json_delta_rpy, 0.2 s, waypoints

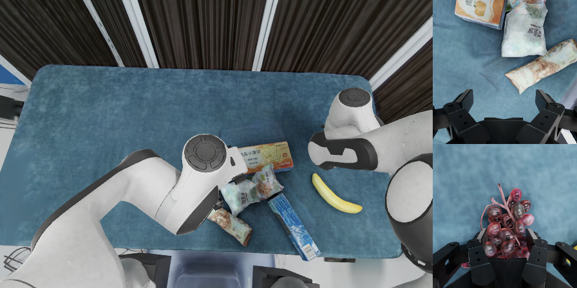R 492 -388 29, -5 -22 -97, -98 18 1, 52. L 294 23 162, 5 3 -100, -87 -49 -5, 85. Camera 145 -21 868, 37 5 -93, 11 -99 -1

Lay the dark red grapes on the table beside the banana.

{"right": {"position": {"x": 7.0, "y": 1.3, "z": -3.2}, "rotation": {"roll": 0.3, "pitch": -0.9, "yaw": -0.1}, "grip": 0.43}, "left": {"position": {"x": 10.6, "y": -84.5, "z": -16.0}, "rotation": {"roll": -1.6, "pitch": 2.9, "yaw": 0.8}}}
